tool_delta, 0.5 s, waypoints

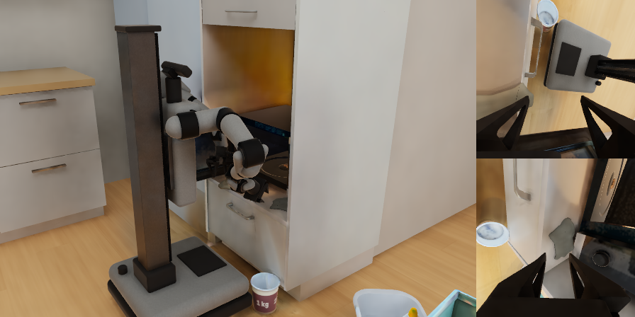R 111 767 1625, 50 67 55, 44 -74 50, 41. L -84 750 1827, -5 94 -34, -63 -29 -72, 89. Camera 840, 0 34 94, 100 0 0

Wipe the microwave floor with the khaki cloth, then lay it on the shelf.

R500500500500500500501 L513484517501503468500
